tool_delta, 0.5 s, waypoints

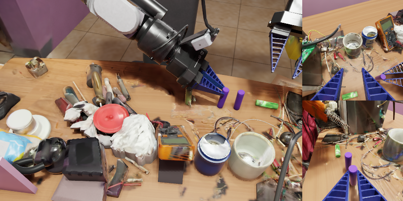R 171 439 389, 83 39 -40, -43 0 -90, 16. L 263 331 343, -37 61 -70, -89 0 46, 38. Camera 501, -1 78 63, 100 1 0

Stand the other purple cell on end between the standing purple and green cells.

R500500503500500500513 L500500500500500500501
